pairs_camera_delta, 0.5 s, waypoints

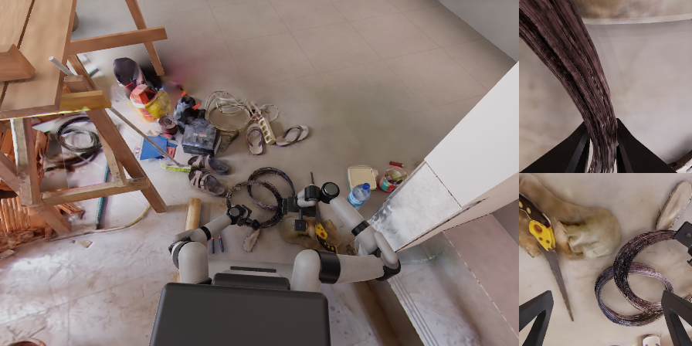R 160 174 1162, -4 52 86, -100 -9 1, 89. L -100 257 1453, -10 49 86, -58 68 -45, 20. Camera 1415, 3 -52 -85

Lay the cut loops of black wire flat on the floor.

R: position x=+0 y=+0 z=+0 rotation rx=+0.0 ry=-0.1 rz=+0.0 | L: position x=-49 y=-51 z=-93 rotation rx=+0.8 ry=-3.1 rz=-4.6 grip=-20
